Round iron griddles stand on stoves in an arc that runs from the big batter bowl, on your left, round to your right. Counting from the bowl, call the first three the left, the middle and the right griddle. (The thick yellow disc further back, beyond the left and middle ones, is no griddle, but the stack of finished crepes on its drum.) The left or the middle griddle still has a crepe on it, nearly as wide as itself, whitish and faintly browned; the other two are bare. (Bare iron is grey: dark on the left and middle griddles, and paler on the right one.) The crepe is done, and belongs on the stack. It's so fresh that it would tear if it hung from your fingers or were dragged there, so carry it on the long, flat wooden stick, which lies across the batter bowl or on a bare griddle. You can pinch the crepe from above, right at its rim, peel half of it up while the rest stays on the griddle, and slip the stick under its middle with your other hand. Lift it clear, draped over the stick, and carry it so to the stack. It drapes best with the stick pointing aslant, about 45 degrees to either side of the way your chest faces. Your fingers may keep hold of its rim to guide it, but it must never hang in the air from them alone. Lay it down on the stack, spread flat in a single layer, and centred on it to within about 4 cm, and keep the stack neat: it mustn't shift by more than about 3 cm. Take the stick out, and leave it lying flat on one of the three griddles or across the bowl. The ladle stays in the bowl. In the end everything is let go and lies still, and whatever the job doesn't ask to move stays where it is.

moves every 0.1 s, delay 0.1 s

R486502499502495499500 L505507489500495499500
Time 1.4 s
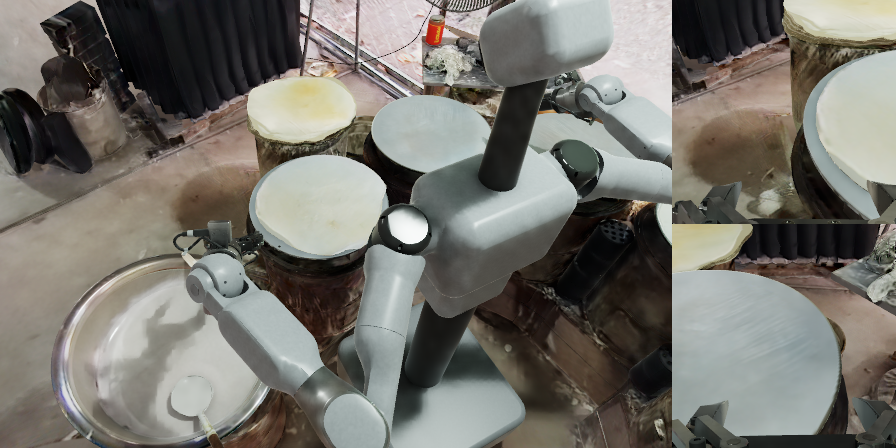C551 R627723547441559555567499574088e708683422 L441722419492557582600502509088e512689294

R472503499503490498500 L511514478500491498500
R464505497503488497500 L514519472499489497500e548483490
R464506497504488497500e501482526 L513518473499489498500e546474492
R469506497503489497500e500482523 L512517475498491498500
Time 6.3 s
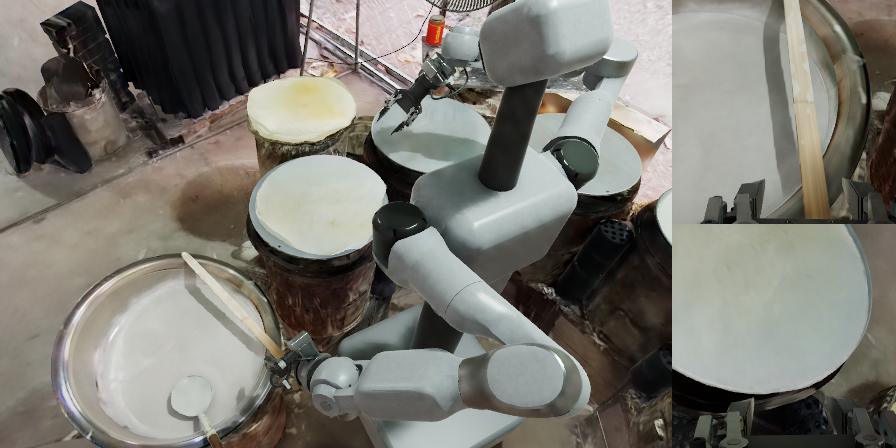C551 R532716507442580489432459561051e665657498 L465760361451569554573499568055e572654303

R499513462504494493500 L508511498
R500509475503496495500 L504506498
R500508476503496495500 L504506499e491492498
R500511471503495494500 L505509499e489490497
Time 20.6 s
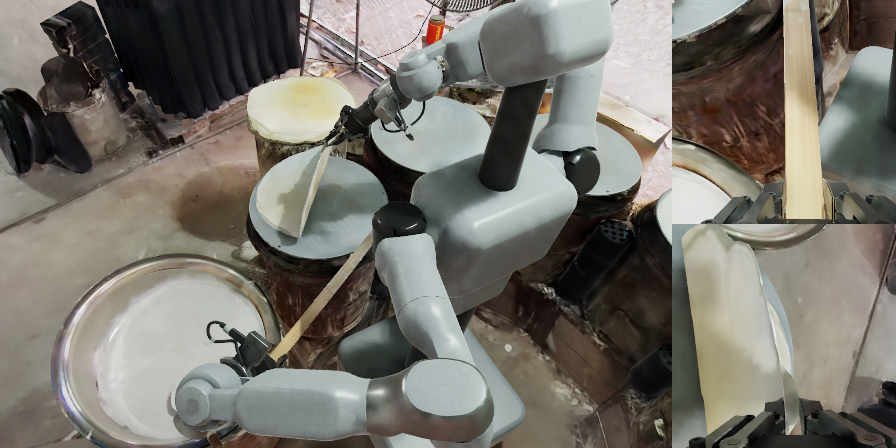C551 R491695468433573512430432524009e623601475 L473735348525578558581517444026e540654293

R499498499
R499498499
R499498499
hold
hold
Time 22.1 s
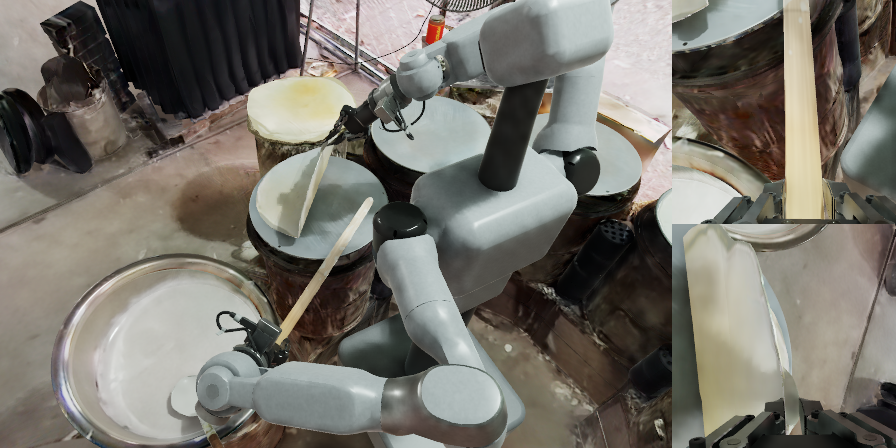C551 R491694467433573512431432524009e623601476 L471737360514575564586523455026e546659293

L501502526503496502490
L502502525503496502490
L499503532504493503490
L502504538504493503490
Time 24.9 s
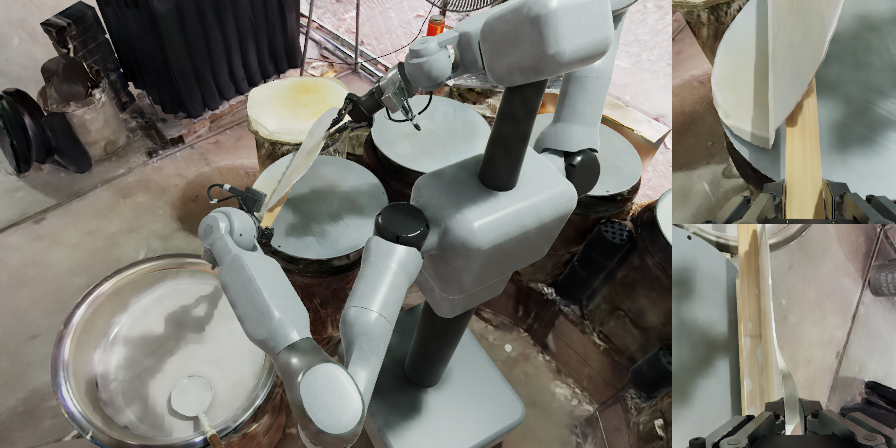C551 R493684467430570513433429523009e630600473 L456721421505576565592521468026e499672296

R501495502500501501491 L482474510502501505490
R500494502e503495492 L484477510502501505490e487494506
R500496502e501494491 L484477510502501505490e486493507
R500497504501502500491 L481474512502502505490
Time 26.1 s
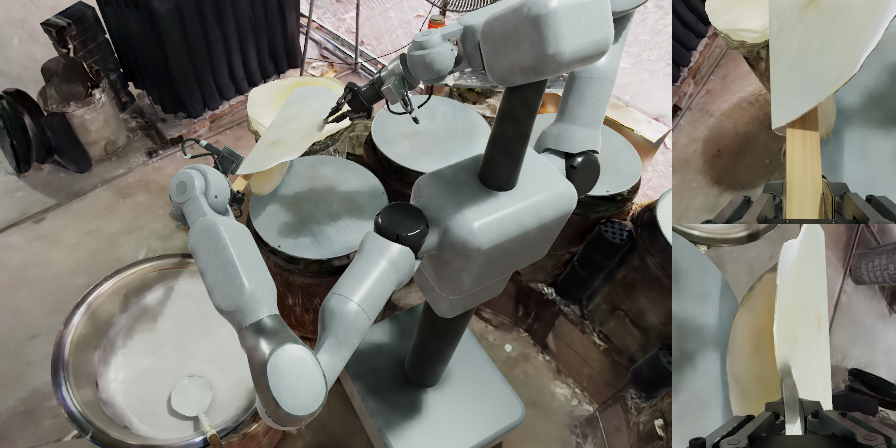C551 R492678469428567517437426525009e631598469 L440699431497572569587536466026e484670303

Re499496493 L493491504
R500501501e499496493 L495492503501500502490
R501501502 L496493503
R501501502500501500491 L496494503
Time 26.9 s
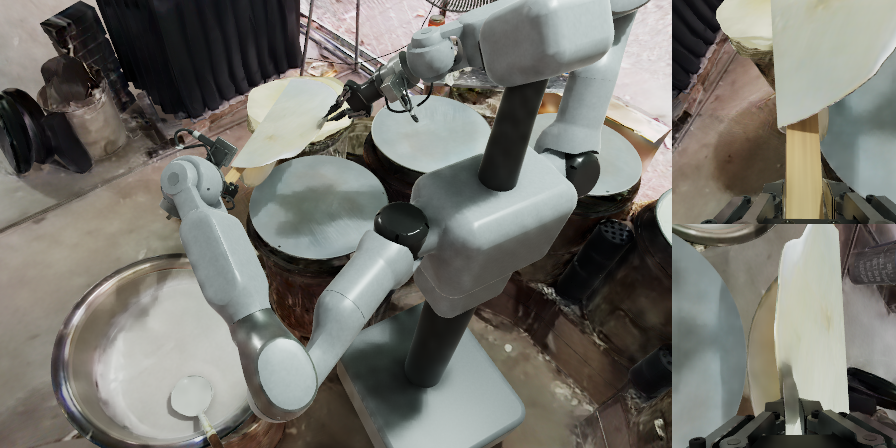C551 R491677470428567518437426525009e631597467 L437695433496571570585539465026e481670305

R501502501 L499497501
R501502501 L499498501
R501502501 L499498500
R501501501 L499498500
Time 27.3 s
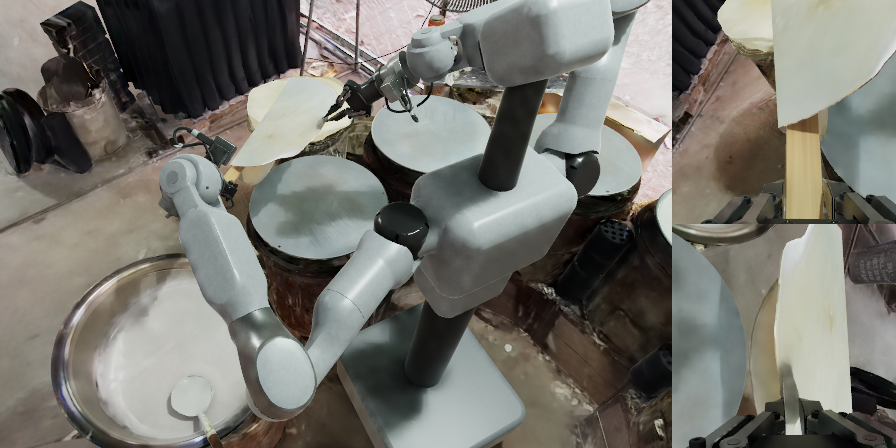C551 R491677470428567518437426525009e631597467 L437694433496571570585539465026e480670306

hold
hold
hold
hold
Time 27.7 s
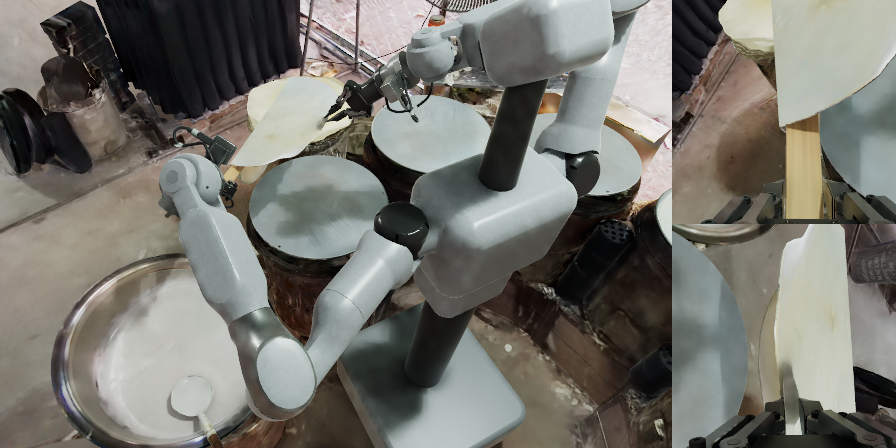C551 R491677470428567518437426525009e631597467 L437694433496571570585539465026e480670306

hold
hold
hold
hold
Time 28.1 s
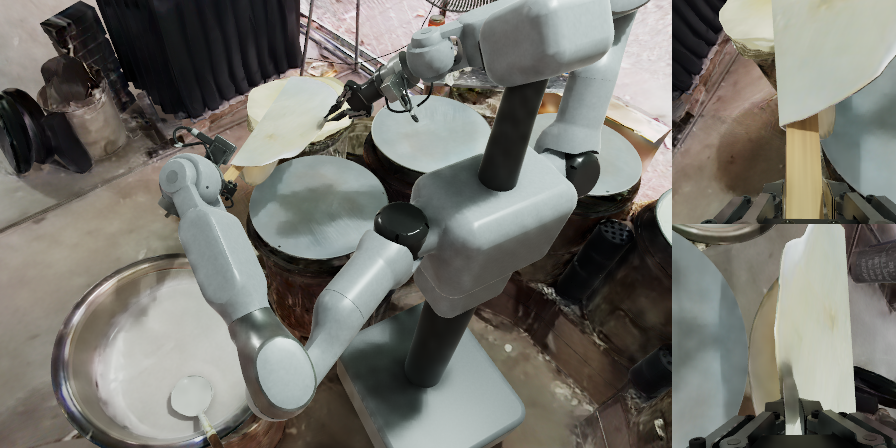C551 R491677470428567518437426525009e631597467 L437694433496571570585539466026e480670306

hold
hold
hold
hold
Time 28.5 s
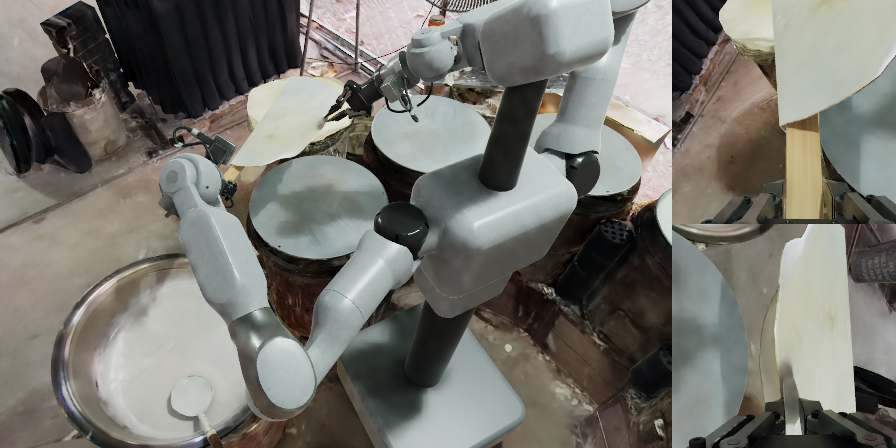C551 R491677470428567518437426525009e631597467 L437694433496571570585539466026e480670306

hold
hold
hold
hold
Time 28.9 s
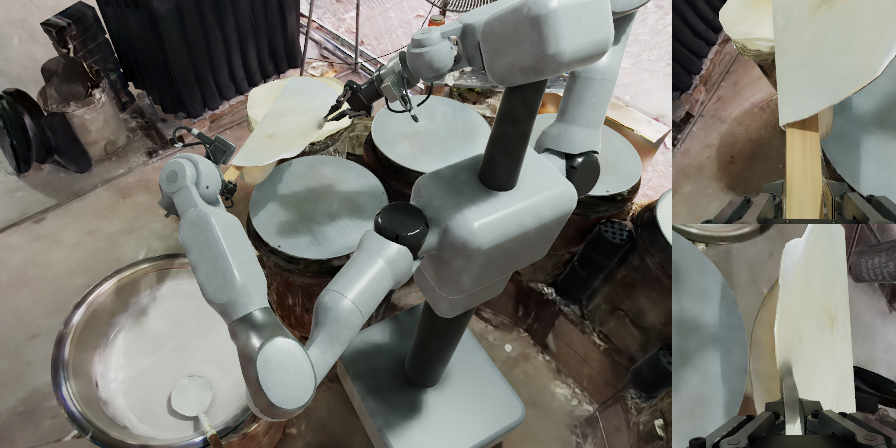C551 R491677470428567518437426525009e631597467 L437694433496571570585539466026e480670306

hold
hold
hold
hold
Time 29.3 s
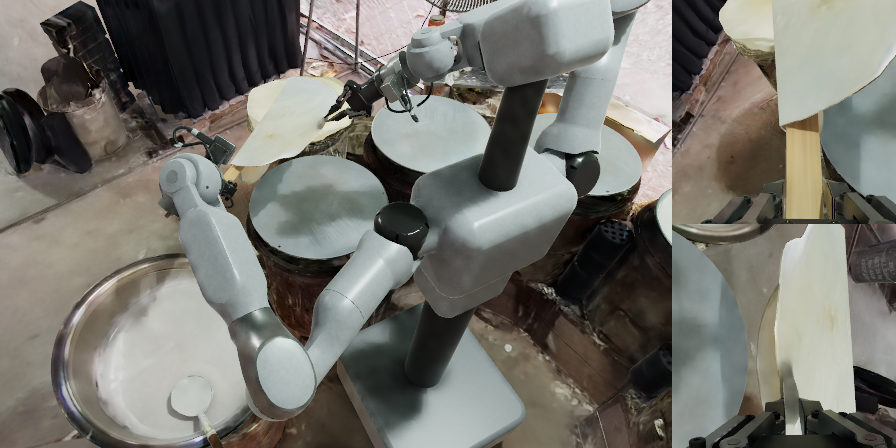C551 R491677470428567518437426525009e631597467 L437694433496571570585539466026e480670306

hold
hold
hold
hold
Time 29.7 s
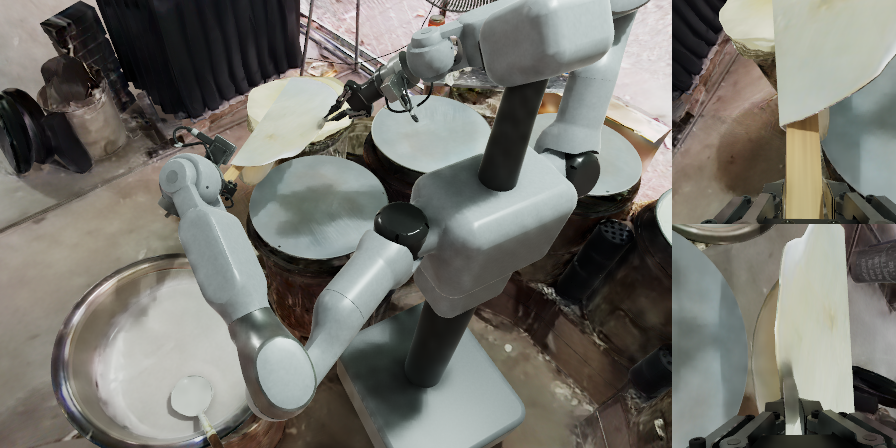C551 R491677470428567518437426525009e631597467 L437694433496571570585539466026e480670306

hold
hold
hold
R497500511501502501491 L496500515500501500490
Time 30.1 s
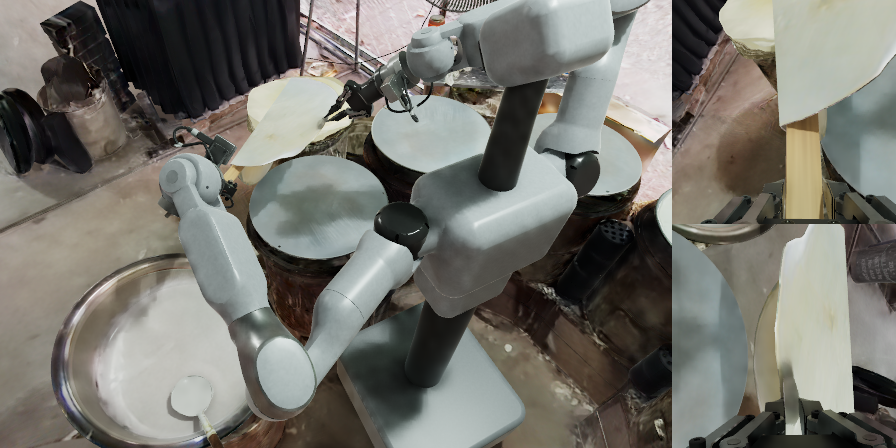C551 R491677470428567518437426525009e631597467 L437694433496571570585539466026e479670306

R494501522501503503491 L491500529499503499490
R495502520501503502491 L493501525499503498490
R495502519501503502491 L492500524499502498490
R492499523502503503491 L490500529499503498490
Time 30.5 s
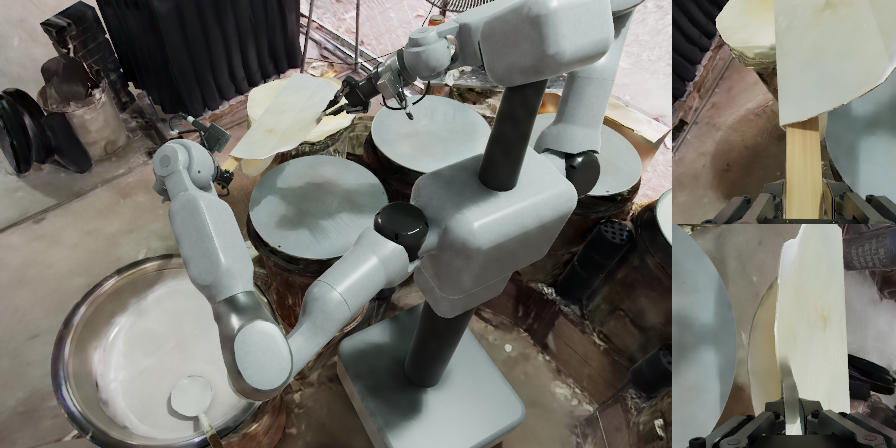C551 R489677477427565522440424526009e630598469 L434694442499572570585538463026e471669314

R493502528501503503491 L491500536499504497490e467506537
R495501518 L493500523499502498490e479507525
R495501517500502502492 L493500523499502498490
R492500522501503503492 L490500528499503498490
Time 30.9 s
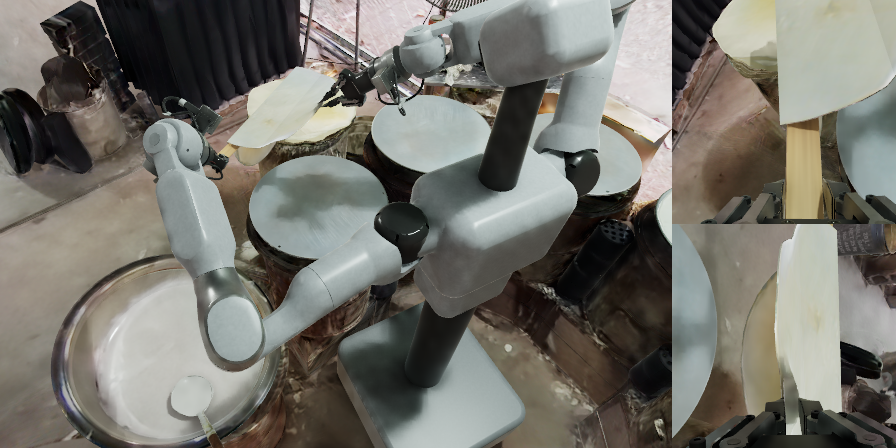C551 R487677486426562526444422527009e628599471 L430693453503573568584535459026e460671325

R492502527502504503492 L490501535499504497490
R495501517 L493500523
R495501518501502502492 L492500523499502498490
R493501523501502503492 L490500529499503498490
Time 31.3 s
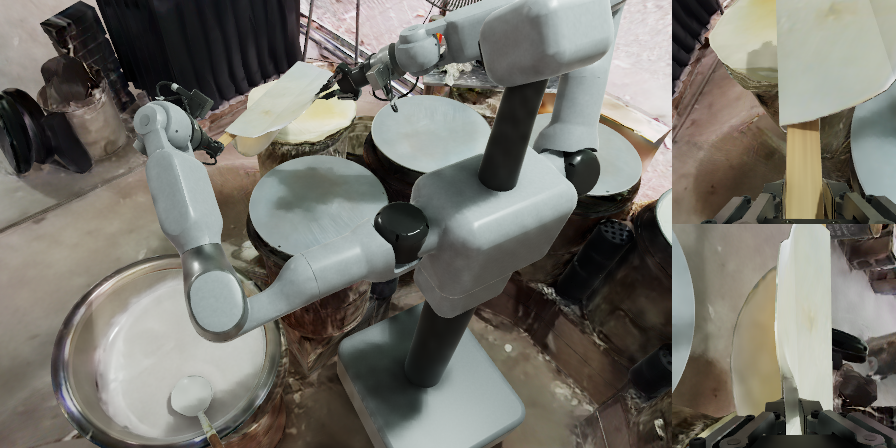C551 R484677495425559530448419527009e626600473 L426694464508574567583532455026e453671337

R493502528501503502492 L490499536499504498490
R494501517 L493499522
R494500517501502502492 L492499523499502498490
R492501522501503503492 L490500528499503498490
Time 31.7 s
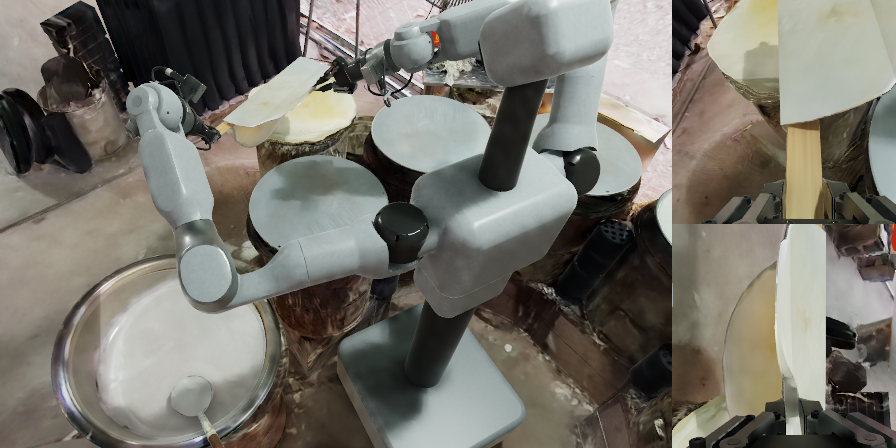C551 R482677504425556534451417528009e624602476 L423693475513575565582529451026e447672351

R492502528501504503492 L490500536499503497490e491489540
R495501517501502502492 L493501522e496488524
R495501517501502502492e497508510 L491500522499502499490
R492500522502503503492e495510512 L489500529499503498490
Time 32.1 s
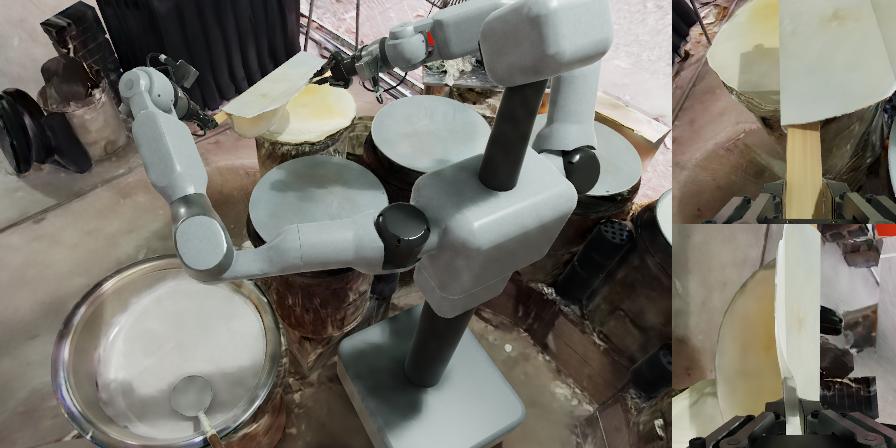C551 R480678513424553538455415528009e621604479 L419693487517575564581526448026e444669364

R492500528502504504492 L490502535498503497490
R494500517501502502492 L491501522
R495503520501501502492 L492501522500501500490e501487523
R494503528501500503492 L492502529e503485528
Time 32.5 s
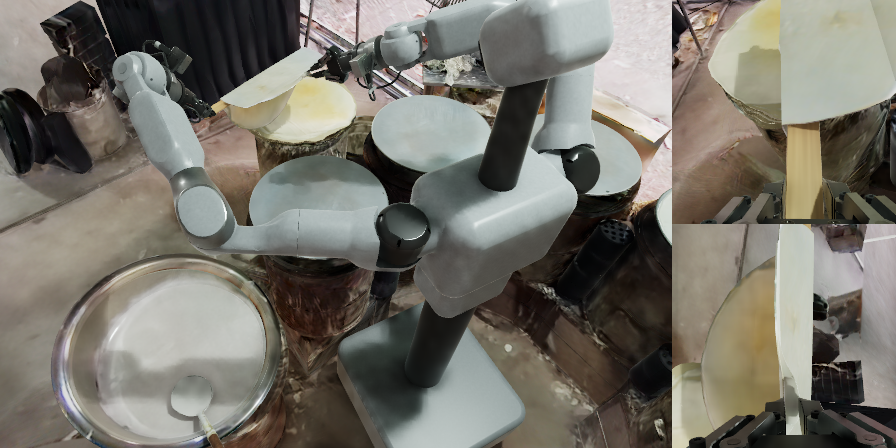C551 R477677522424549542459413528009e619607483 L416693498522575562580523444026e443666379

R495506534501500503492 L492503535
R495505535502499503492 L494503533501499503490
R495506535502498503492e500521520 L495504530503497504490
R497507537501498503492e501523521 L498505529503498504490
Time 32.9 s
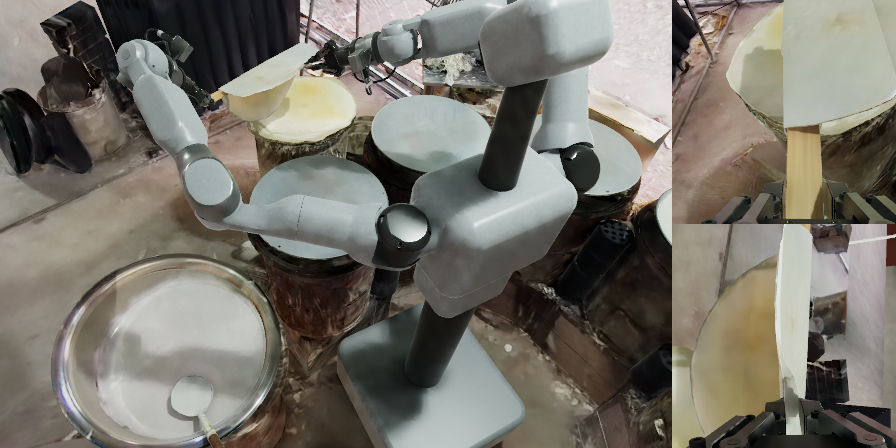C551 R475679535421545542462411525009e618612487 L413693511519575564579527445026e444662390

R498505524 L501504519e503495510
R498504524501499503492 L500503520501499503490e503494511
R496505530502498503492 L496504524502497505490
R498509538501498503492 L500505531502497504490
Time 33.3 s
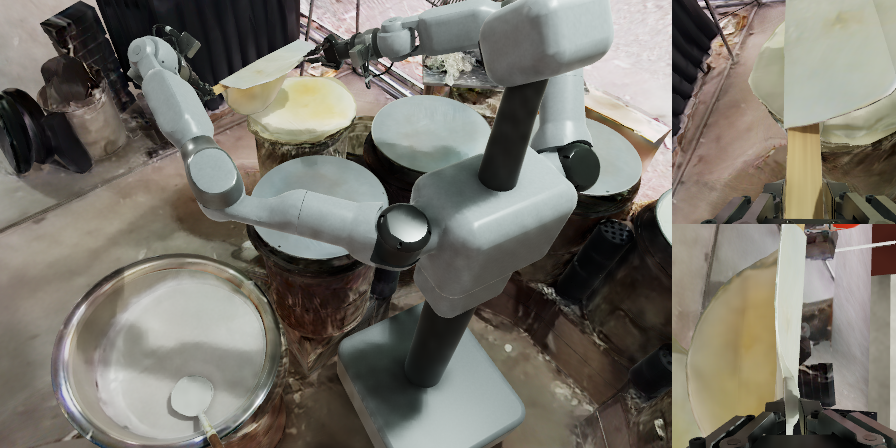C551 R473681546419541541465409522009e617618493 L412694521513573567579533448026e445661395

R498504525 L501505520
R498504525501499502492 L499504520502499503490
R496504530502498503492 L496504525503498504490
R497508538502498503492e495526516 L500505530502498504490
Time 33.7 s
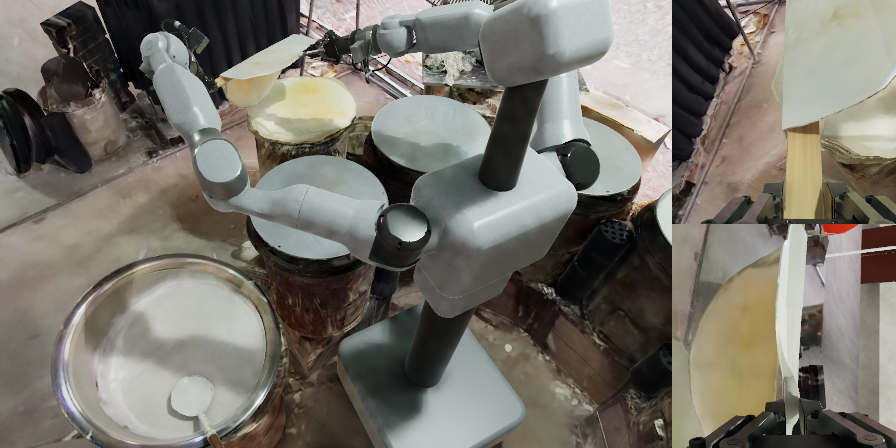C551 R472683557416538539467408520009e615624497 L411695531507572569579538452026e447661401

R498506525e497520512 L502503520501499503490
R498503525500499503492 L499503519502498503490
R495502529501497504492 L496504525503497504490
R497507537502498503492 L500506531502498504490
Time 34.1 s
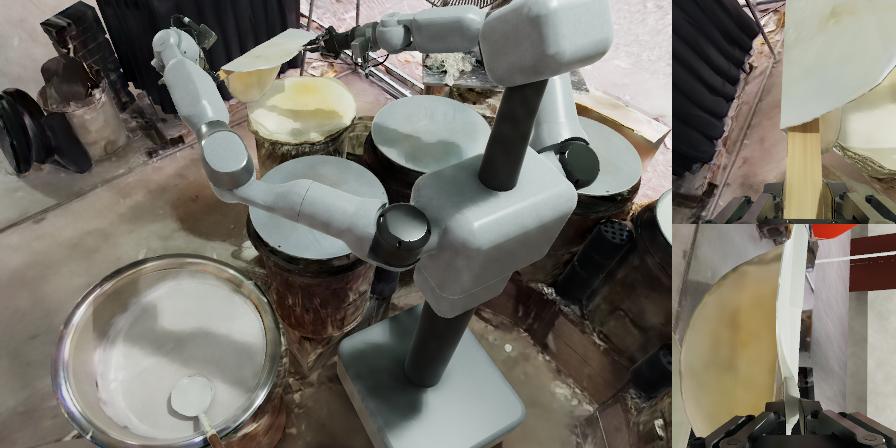C551 R471685569414534537470406517009e613632501 L411696541502570571578544456026e449662408

R498505525 L501504521
R498503525501499503492 L498503520502499503490
R496504530501498503492 L495504524503497504490
R497508537502498503492 L499506530502497504490
